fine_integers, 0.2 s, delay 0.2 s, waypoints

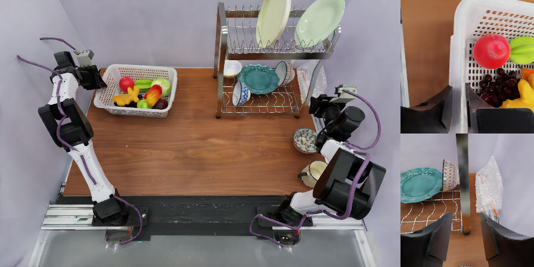R 405 -455 208, 100 -6 -5, -6 -100 3, 43. L 566 466 103, 71 -19 -68, -5 -97 22, 15. Camera -115 13 857, 49 0 -87, 0 -100 0
40458,-45505,20758,22301,-349,21276,4349,56602,46618,10251,26881,581,11246,1513

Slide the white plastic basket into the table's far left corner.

40437,-45506,20797,22291,-212,21299,4324,58082,48616,11043,27198,1194,11663,0
